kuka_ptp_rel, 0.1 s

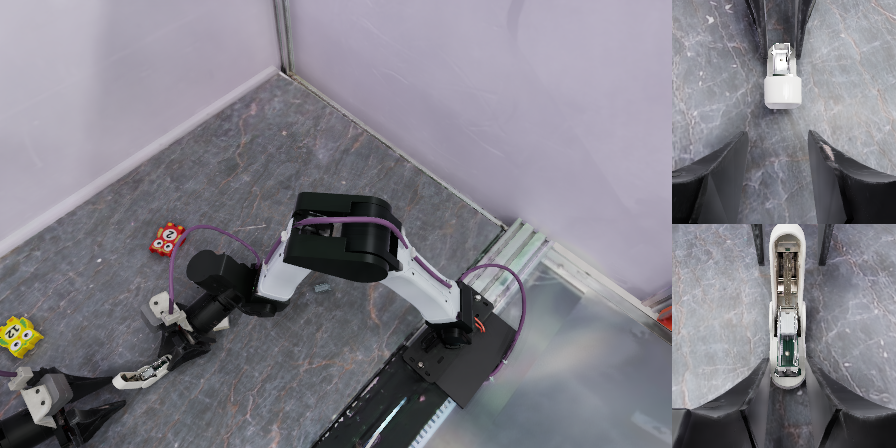R joints 37 127 59 48 -46 -16, 328 89 23, 9 97 -24, 100 -9 1, 27. L joints 4 123 78 -66 66 113, 341 184 41, -9 -93 -37, -100 10 1, 44. Camera -1 8 805, 34 -36 -87, -72 -70 1

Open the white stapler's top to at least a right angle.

R: GRIP(12.0)
L: PTP_REL {A1 -0.60, A2 -1.61, A3 -1.08, A4 1.94, A5 -0.06, A6 -2.53}
L: GRIP(43.7)
